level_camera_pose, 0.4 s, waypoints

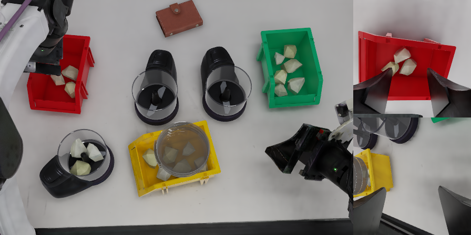R 223 763 220, -44 56 70, 82 56 7, 85. L -294 755 430, -54 83 13, -5 -19 98, 56. Camera 868, 0 93 36, 100 0 0
R556691305456556570582556507085 L427689358446583513495481598056

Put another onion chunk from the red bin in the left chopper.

L426711358443582497495500600056
